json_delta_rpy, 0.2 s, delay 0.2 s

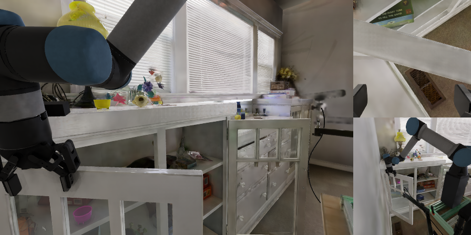R 600 464 252, 19 -17 -97, -69 -72 -1, 85. Camera 193 554 421, 61 -79 -11, -79 -61 -2

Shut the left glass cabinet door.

{"arm": {"position": {"x": 3.4, "y": -4.7, "z": -0.4}, "rotation": {"roll": -1.6, "pitch": -2.0, "yaw": 3.4}}}
